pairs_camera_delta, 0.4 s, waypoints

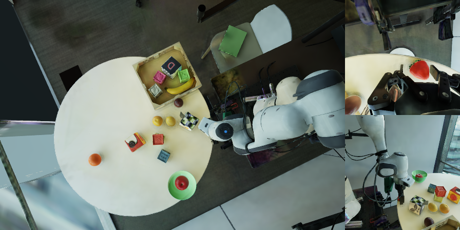R 211 90 1229, 0 6 100, 26 96 -6, 69. Camera 1250, 0 -6 -100

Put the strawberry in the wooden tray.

position x=+3 y=+4 z=+1 rotation rx=+0.0 ry=+0.0 rz=-0.1 grip=-40
